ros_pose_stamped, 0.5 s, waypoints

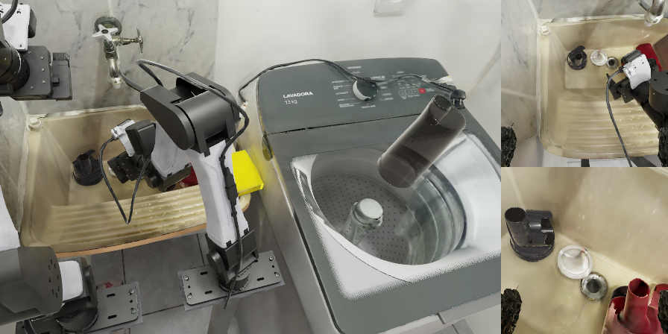R 392 18 187, 76 28 -59, 44 -88 15, 93. L 249 144 530, 58 -5 -81, -8 -100 0, 94. Camera -249 1 921, 57 -29 -77, -29 -95 14
right_pose: {position: {x: 0.3915, y: 0.0181, z: 0.1874}, orientation: {x: -0.858, y: -0.238, z: -0.453, w: 0.036}}
right_gripper: {position: 0.0927}
left_pose: {position: {x: 0.2488, y: 0.1443, z: 0.5302}, orientation: {x: 0.951, y: -0.037, z: 0.306, w: 0.013}}
left_gripper: {position: 0.0939}

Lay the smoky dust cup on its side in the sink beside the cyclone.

right_pose: {position: {x: 0.3512, y: -0.1422, z: 0.3380}, orientation: {x: -0.776, y: -0.073, z: -0.606, w: -0.159}}
right_gripper: {position: 0.0940}
left_pose: {position: {x: 0.2487, y: 0.1441, z: 0.5300}, orientation: {x: 0.951, y: -0.036, z: 0.306, w: 0.013}}
left_gripper: {position: 0.0940}
